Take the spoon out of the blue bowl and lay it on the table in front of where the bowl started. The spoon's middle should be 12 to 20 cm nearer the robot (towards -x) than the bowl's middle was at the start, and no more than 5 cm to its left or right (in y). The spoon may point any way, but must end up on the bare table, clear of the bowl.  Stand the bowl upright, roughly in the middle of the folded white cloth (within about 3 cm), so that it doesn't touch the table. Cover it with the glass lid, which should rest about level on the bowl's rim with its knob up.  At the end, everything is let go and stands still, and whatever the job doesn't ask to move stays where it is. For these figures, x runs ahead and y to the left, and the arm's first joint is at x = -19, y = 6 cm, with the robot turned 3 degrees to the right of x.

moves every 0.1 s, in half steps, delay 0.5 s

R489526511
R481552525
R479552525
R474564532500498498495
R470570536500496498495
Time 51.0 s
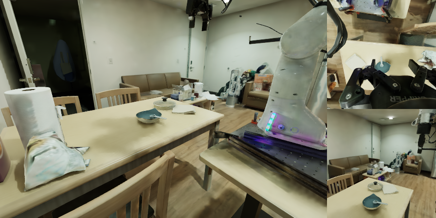C519 R535470420496600503428500430087e641409356

R465578541
R473566538
R471568540
R469570542
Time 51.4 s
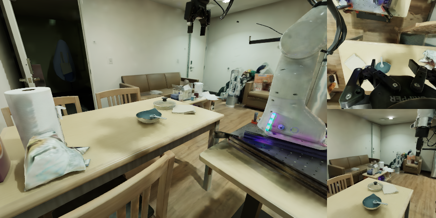C519 R534475421496600503428499431087e639408357

R468578547
R475566540
R473568542502496498494
R471570544502494498494
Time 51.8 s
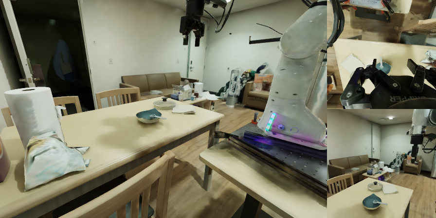C519 R529487426497600501428498430082e633405362

R468578549504494498495
R473566542504496498500
R471570542504496498500
R469574544
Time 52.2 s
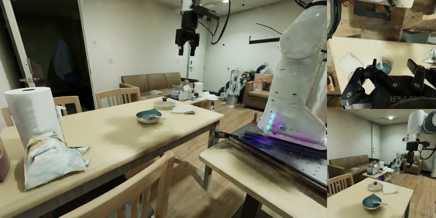C519 R526496430496600501428498430081e627403367

R466580547502496498500
R471566540
R469568542502496498494
R461568545502496498494
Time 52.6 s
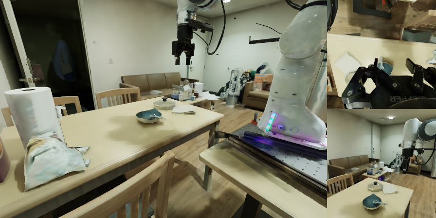C519 R522508435497600501429498429076e619401375

R456574550502496498495
R461562543
R457568544
R456570546
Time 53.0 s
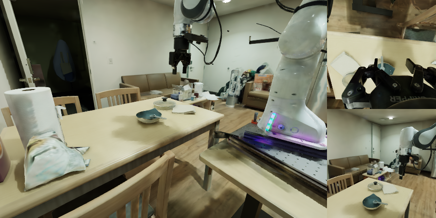C519 R519518439497600501430499429075e612400381

R452578549
R459564542502500500500
R457568544500500500494
R458572548500500500494
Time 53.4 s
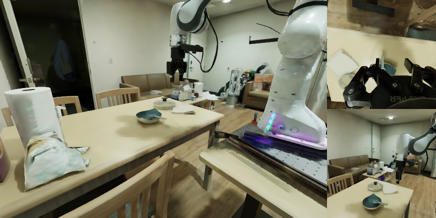C519 R516529445498600500431499427069e603402391

R455578554
R462568549
R460572550502500498500
R458576550
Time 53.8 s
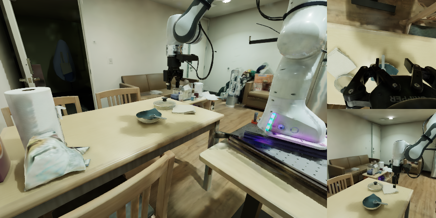C519 R512538449499600500432499427068e596405400

R455582554
R458568546
R457570544502500500494
R459566542502500500494
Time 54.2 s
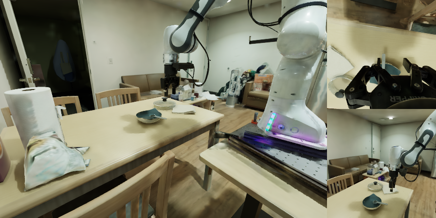C519 R508549454499600499433499426063e588410410

R459562542
R463556541
R466548537
R474532530
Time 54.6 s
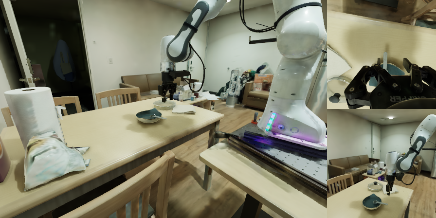C519 R504560459500600499433499426062e582417418

R475526527
R477522525506498499500
R479520525506498499500
R481520525
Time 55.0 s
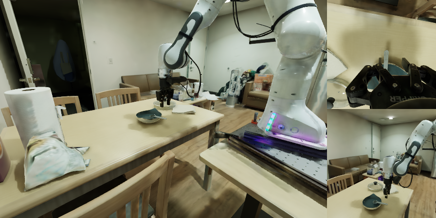C519 R501568462500600498433498426057e577422423

R481520525
R483522524
R483520524
R484514520
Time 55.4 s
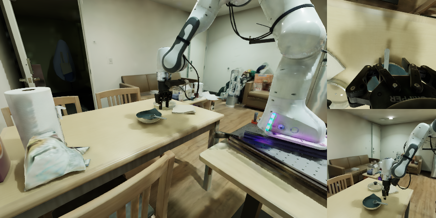C519 R499571464500600497433498425057e575426425

R486510518
R486504518
R488502518506500499500
R490502517506500499500
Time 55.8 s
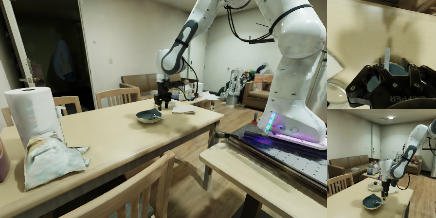C519 R498573465500600497433498425057e573428427

R490502515
R491504511
R493504507
R497502504
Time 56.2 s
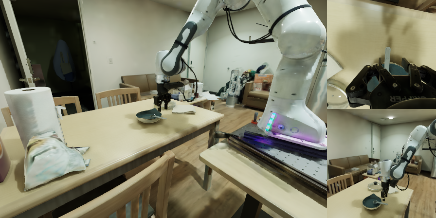C519 R498574465500600497433498425057e573429427

hold
hold
hold
hold
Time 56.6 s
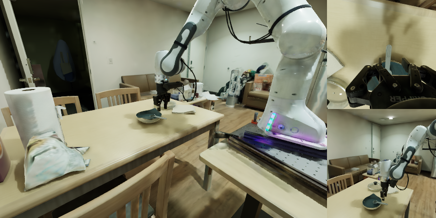C519 R497574467500600499434500425057e572429427

hold
R500520500
R498542502
R496564502
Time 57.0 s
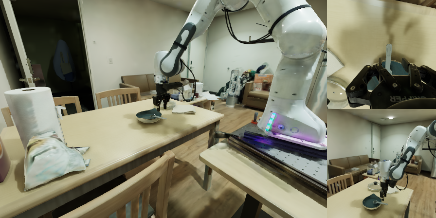C519 R496575468500600500433500425057e571431427

R495580505
R493578505
R491570507
R489546507
R489526507
R491510505
R492502503
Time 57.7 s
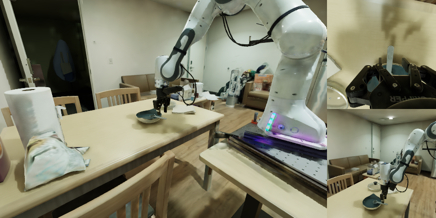C519 R497584468500600500433500425057e568435429

R496500502500498500460
R498500502500498500460
R498500500500500500460
R500502500500500500460
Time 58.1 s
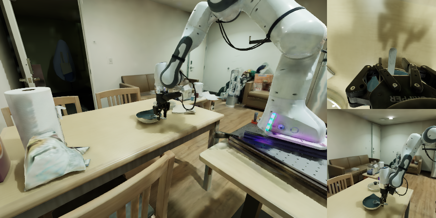C519 R496590468500600499433500425057e566440431

R500502500500500500464
R500502500500500500473
R500500500500500500480
R500500500500500500480
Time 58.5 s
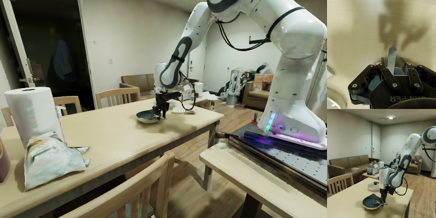C519 R496590469500600500434500425036e565440431

R500500500500500500480
hold
hold
hold
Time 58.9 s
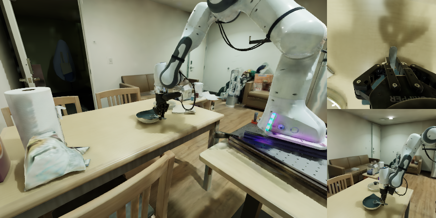C519 R495590469500600500434500425020e566440431

hold
R500472500
R500444500
R513430476502500504490
R530420450503500508490
R543426430503500508490
R559446410505500509490
R568462400506500511490
R575476396508500513490
R576498403508502513490
R572512414507502511490
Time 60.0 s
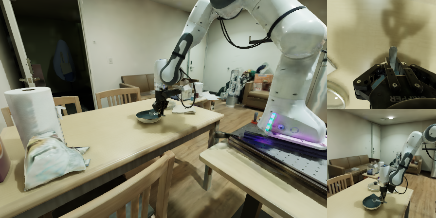C519 R495583467497600502434500425020e567435428

R557510438505502507490
R539518461
R526522481
R517528492
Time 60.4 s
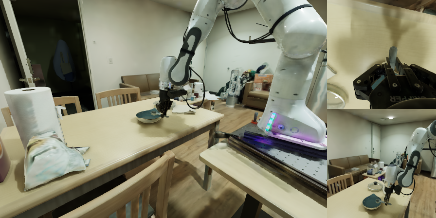C519 R501582454490599506435498424020e569429422

R513534494
R511526493
R505522495
R501518496
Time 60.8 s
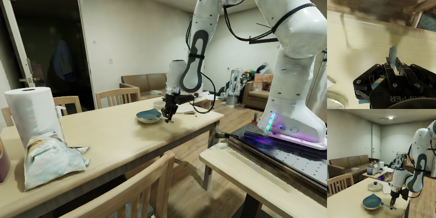C519 R506586447487599508434497424020e566428418

R500518498
R500520498
R500520498
R500522498
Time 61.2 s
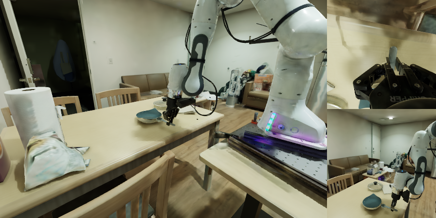C519 R508590447487599508434497425019e564431418

R500516498
R500510498
hold
hold
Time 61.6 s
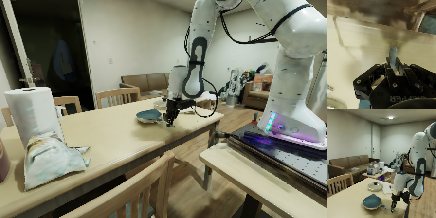C519 R508593447487599508434497425019e562433419

hold
hold
hold
hold
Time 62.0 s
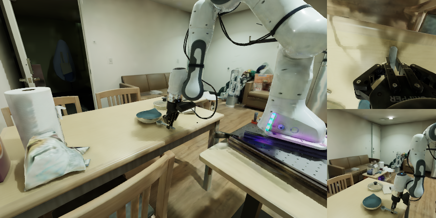C519 R508595447487599508434497425019e561435419

hold
hold
hold
hold
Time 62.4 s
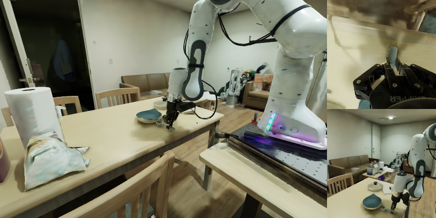C519 R508595447487599508434497425019e561435419

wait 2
R504498499500500500524
R504498499500500500524
R502498500500500500524
R502498498500500500516
R502498498500500500508
hold
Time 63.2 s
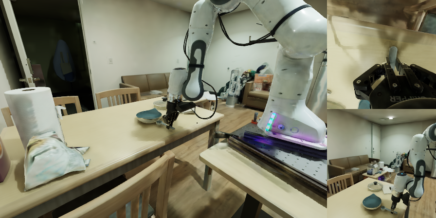C519 R508595447487599508434497425019e561435419

hold
hold
hold
hold
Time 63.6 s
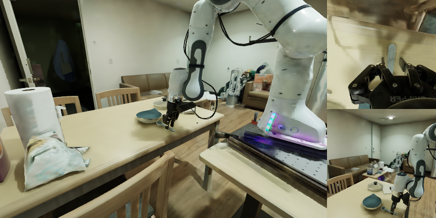C519 R508595446487599508434497425044e561435419

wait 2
R500470500
R500440500
R498404514496502502500
R499376526492506503500
R501396552487510506500
R502426576483512506500
R501462589479514509500
R492490592475516511500
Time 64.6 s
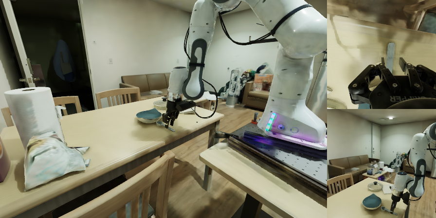C519 R507591447485599509434496425044e564431420

R476504592474516514500
R464514593472516516500
R462516565477512513500
R458518566476512515500
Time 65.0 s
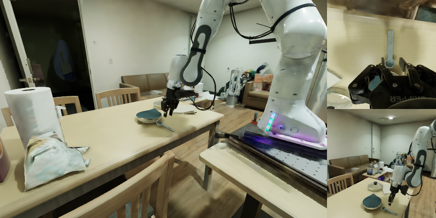C519 R506577456482598504429490430044e577425425

R455516570476514515500
R452512583472516518500
R459508570478510515500
R461506570478510515500
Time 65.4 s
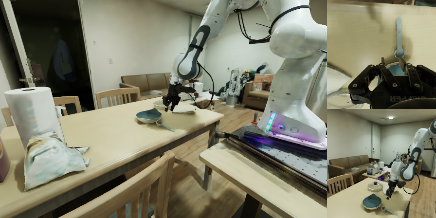C519 R507576470477597497424480438044e586428436

R460506564480510515500
R459502560480510517500
R461500557480510517500
R464500551482508514500
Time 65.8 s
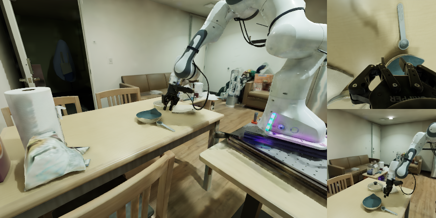C519 R505578478472596492421473446044e590433444

R468498536485504512500
R470498530487504512500
R469496526487502512500
R471494526487502512500
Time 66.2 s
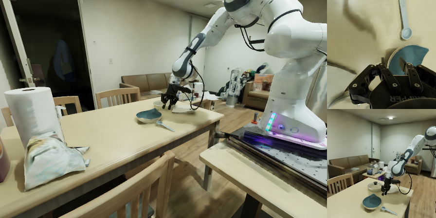C519 R503579488467594487419465453044e594440450

R473492528487504512500
R476492529488504514500
R476492529488504514500
R477492525489502511500
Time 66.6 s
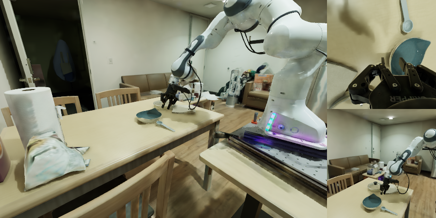C519 R501580492466593485418463456044e595443453

R478492519491500511500
R479490513491500509500
R479490509491500509500
R481488509493500509500
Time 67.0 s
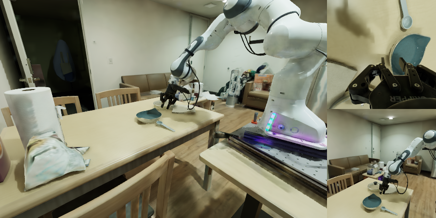C519 R500580495463592484418460459044e596445454

R481488509493500509500
R485492510495500509500
R491496507497500504500
R495500505
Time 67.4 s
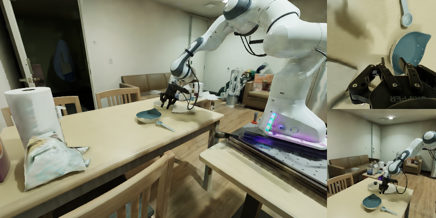C519 R500581496463591483418459460044e596447455

hold
hold
hold
hold
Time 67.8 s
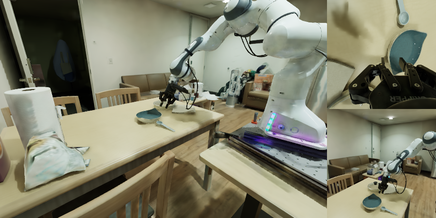C519 R498579497460589481419455461044e597448456

hold
hold
R493518495
R485538492
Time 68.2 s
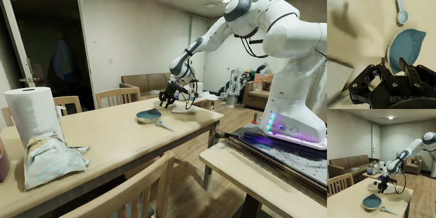C519 R497579497459589480420454462044e597449457

R476558489
R471572494
R470572500
R472566504
R479548511
R488532514
R494518517
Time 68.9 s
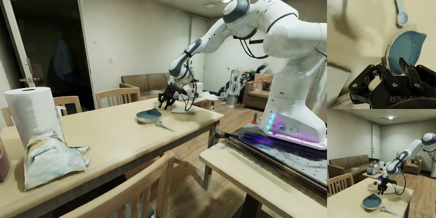C519 R496583494460589478420454461044e596451457

R496512517
R498510516506500499460
R500510514506500499460
R500510512506500499460
